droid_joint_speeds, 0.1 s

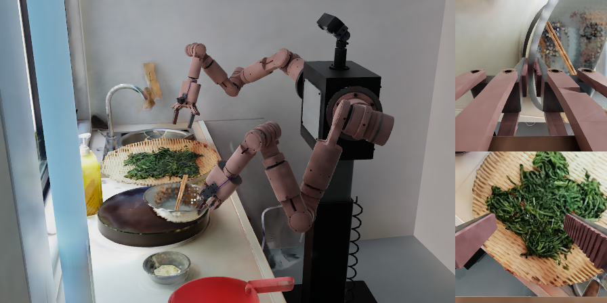R joints -57 43 107 -97 68 119 -22, 483 -411 186, 27 26 -93, 70 -71 0, 80. L joints -109 -93 97 -137 -23 115 -85, 445 282 136, 42 -43 -80, 55 -58 60, 8. Camera 521 1713 844, -10 -93 -34, -99 11 0

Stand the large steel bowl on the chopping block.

[0.00, 0.00, 0.00, 0.00, 0.00, 0.00, 0.00, 0.00, -0.31, -0.31, 0.53, 0.62, 0.47, -0.31, -0.20, 1.00]
